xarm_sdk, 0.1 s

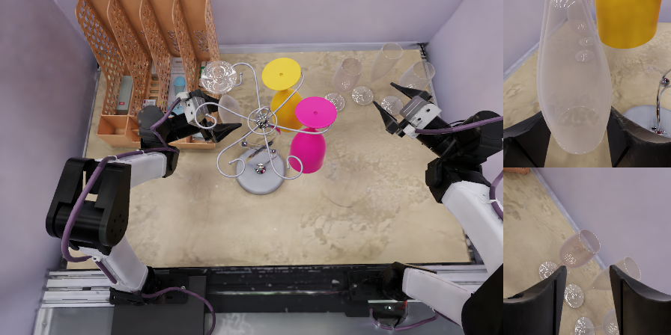R 416 -272 250, 76 65 -4, 52 -57 64, 46. L 426 82 162, 32 -95 5, -94 -33 -11, 53. Camera 74 32 801, 31 1 -95, -2 -100 -1
right.set_servo_cartesian([415.8, -271.9, 249.7, 93.6, -50.3, 128.0])
right.set_gripper_position(445)
left.set_servo_cartesian([425.6, 81.8, 162.2, -66.7, -83.4, 175.6])
left.set_gripper_position(505)

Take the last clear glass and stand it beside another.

right.set_servo_cartesian([414.1, -268.4, 259.6, 92.1, -49.1, 129.9])
right.set_gripper_position(443)
left.set_servo_cartesian([426.1, 84.8, 176.4, -67.7, -81.0, 176.6])
left.set_gripper_position(117)
